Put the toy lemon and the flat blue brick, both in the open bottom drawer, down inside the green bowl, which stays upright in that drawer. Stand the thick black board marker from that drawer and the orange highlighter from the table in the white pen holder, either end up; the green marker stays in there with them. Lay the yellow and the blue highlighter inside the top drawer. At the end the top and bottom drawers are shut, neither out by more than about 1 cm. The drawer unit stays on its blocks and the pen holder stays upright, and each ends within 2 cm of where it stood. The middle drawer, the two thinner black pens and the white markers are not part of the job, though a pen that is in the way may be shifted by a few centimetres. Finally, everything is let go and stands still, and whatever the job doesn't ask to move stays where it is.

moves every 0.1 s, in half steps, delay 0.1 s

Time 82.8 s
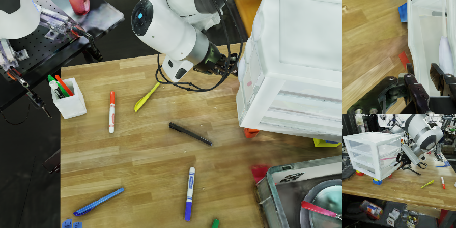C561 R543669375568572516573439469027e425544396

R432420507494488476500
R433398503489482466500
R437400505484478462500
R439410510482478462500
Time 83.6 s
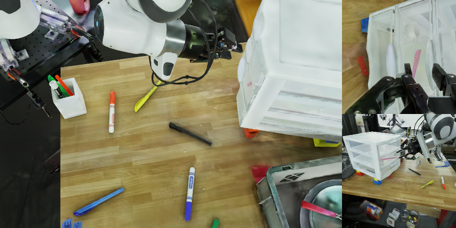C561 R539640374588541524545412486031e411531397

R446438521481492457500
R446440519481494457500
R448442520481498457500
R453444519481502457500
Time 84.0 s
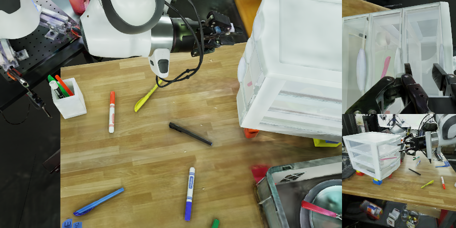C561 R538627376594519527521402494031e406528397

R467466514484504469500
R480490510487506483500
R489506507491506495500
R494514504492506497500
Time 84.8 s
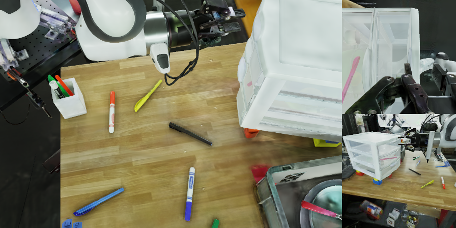C561 R539618376596504526504400499031e404528397

R506528502495504502500
R501532503497506503500
R497534503497506503500
R492534504496506505500
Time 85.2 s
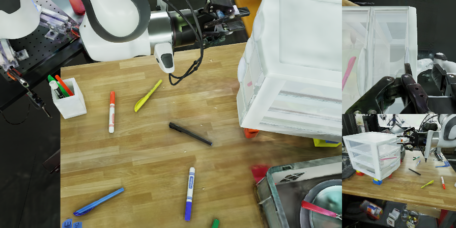C561 R540618376596503526503400499031e405528397

R492532504496504505500
R492532504496504505500
R492530504496504505500
R492526504496504505500
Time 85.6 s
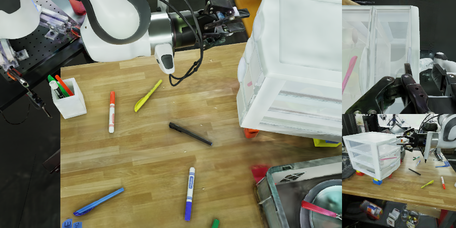C561 R541620376597503525503400500031e406529396

R492516504
R492506504
R493498502
R494494500
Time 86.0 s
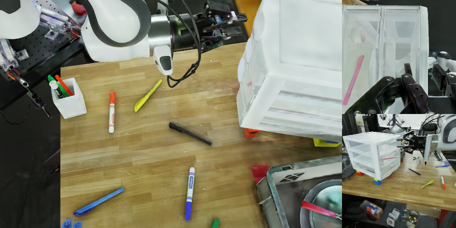C561 R540623376597505524505400501031e406529396

R496494501
R496494501
R496494501
R496494501
R496496501
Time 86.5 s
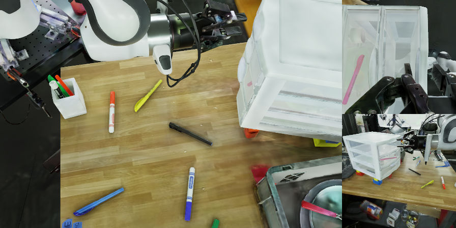C561 R540622376597505524505400502031e406529396

hold
hold
hold
hold
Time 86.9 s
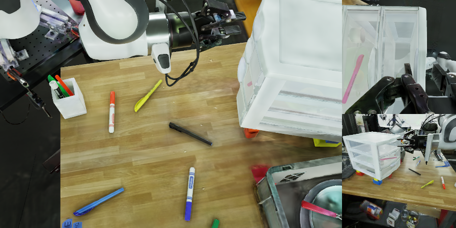C561 R539622377597505524505400502031e406528397

hold
R518504496
R534506493
R543506492
R548506490
R549508488
R548510485
R537512486
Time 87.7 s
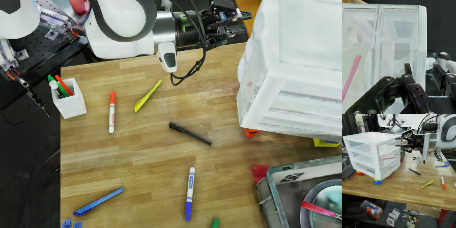C561 R543621377597506524505400503031e407529396

R530512487
R523512489
R520510490
R520510490504500499470
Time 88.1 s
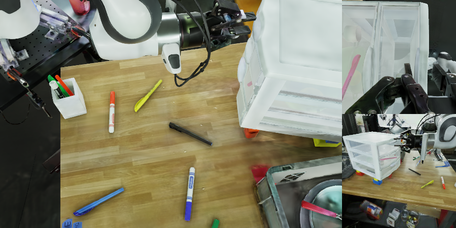C561 R545621376597505524505400502031e409531395

R518508492503500499470
R513508494502500501473
R507506498500500500482
R502500501500498500492
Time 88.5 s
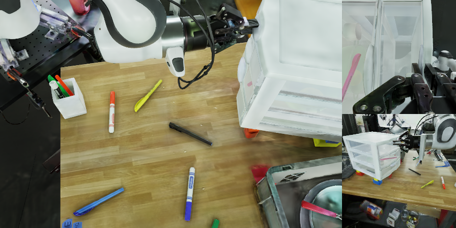C561 R547622375597505524505400501008e409532394

R500500500500498500492
R499500502500498500492
R499500502
R499500502
R499500502
R499500502
R477500505
R454500509
R424500515
R394500522
R390498522
R376498526
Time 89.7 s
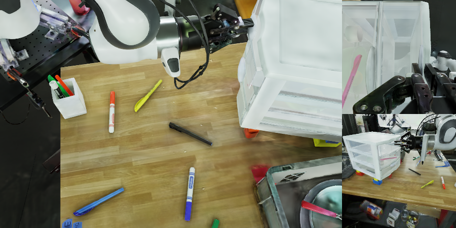C561 R543622376597504524504400500008e408531395

R369498527
R380498525
R373498527
R373498527
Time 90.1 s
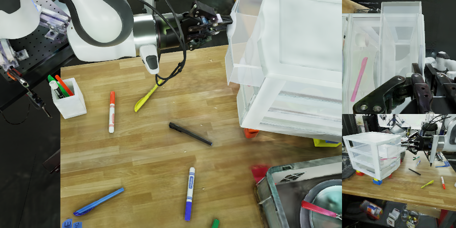C561 R530622378597504525504400499008e402525399

R380498525
R387498525
R396498524
R405498521
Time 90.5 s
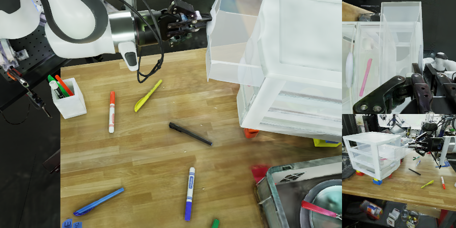C561 R519622380597504525504400499008e397522403

R414498520
R424498517
R435498515
R440498514
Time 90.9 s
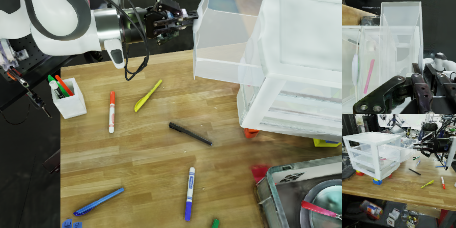C561 R513622381597504525505400499008e395520406

R444498514
R444498514
R444498514
R444498514
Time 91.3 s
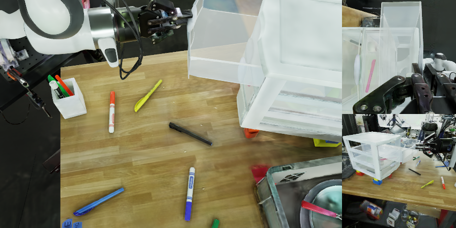C561 R510622382597504525505400499008e393519407

R449498511
R455498512
R460498511
R462498510
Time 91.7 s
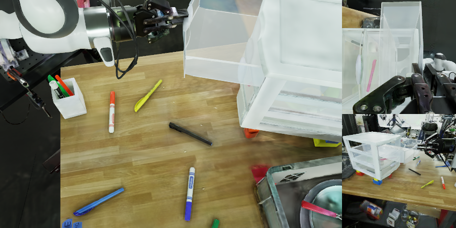C561 R507622383597505525505400499008e392518409

R465498509496502501522
R465498509496502501522
R469498508496502501521
R480494510496500499512
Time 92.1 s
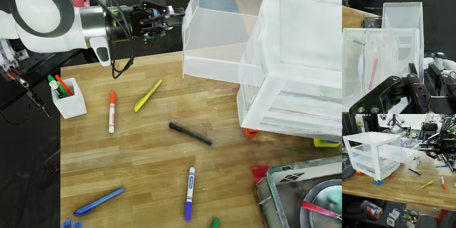C561 R504623382597506524506400500027e391518410

R492492510
R502492507
R507496505
R508500501
